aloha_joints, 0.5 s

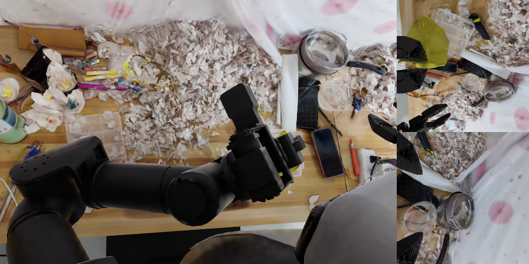R joints 4 -8 -48 -129 31 48 92, 372 -455 230, 75 30 -59, 36 -93 -1, 92. L joints -38 26 -70 -146 121 -27 81, 257 -137 298, 27 -66 -70, 27 -65 71, 9. Camera 151 200 860, 23 -23 -95, -5 -97 22
[-0.659, 0.454, -1.228, -2.549, 2.117, -0.465, 1.416, 0.09, 0.071, -0.138, -0.834, -2.248, 0.532, 0.842, 1.610, 1.00]

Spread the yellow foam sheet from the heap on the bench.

[-0.540, 0.641, -1.297, -2.568, 2.066, -0.408, 1.232, 0.00, 0.071, -0.138, -0.834, -2.248, 0.532, 0.842, 1.610, 1.00]
